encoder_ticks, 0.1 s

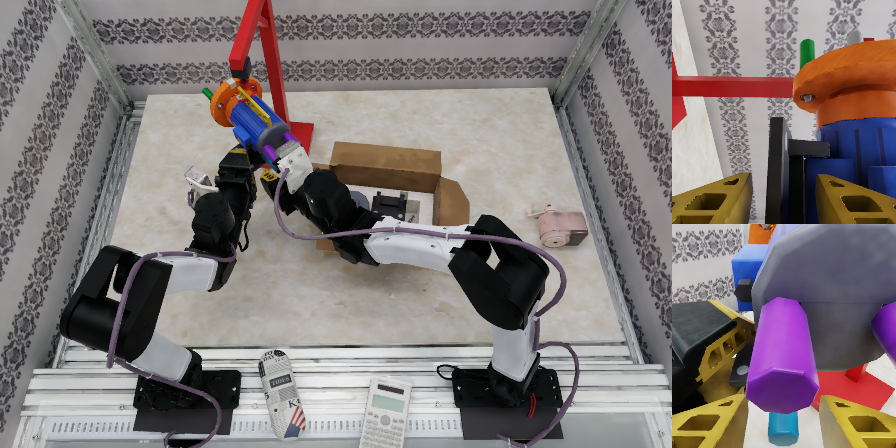R joints 54 109 70 30 15 0, 369 128 222, 77 62 -16, 63 -77 5, 35. L joints -16 88 26 64 -12 -91, 406 199 202, 99 -13 3, -2 2 100, 29. Camera -169 3 956, 49 2 -87, 0 -100 -2
2657,3291,2842,2392,2214,2051,35,1861,3054,2348,2772,1914,1010,29

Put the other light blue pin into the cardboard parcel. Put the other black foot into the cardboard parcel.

2657,3291,2842,2391,2214,2051,28,1858,3062,2345,2780,1907,1015,25
